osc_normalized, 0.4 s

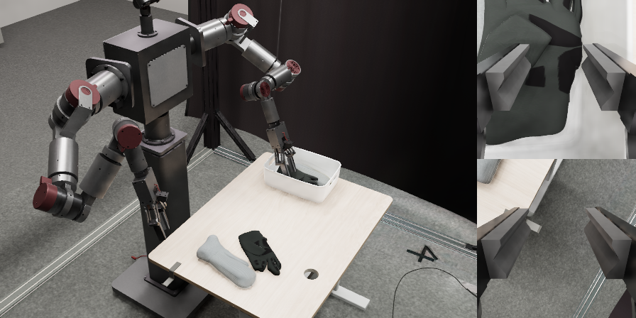R 338 -422 220, 31 1 -95, 48 -87 15, 44. L 415 241 76, 43 -7 -90, 2 -100 9, 43. Camera 1203 -1302 1317, -46 69 -56, 83 56 0

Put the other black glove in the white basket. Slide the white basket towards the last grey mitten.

[0.288, 0.512, -0.293, 0.142, 0.002, -0.612, -0.06, 0.021, 0.288, 0.406, -0.001, 0.059, 0.004, -0.05]
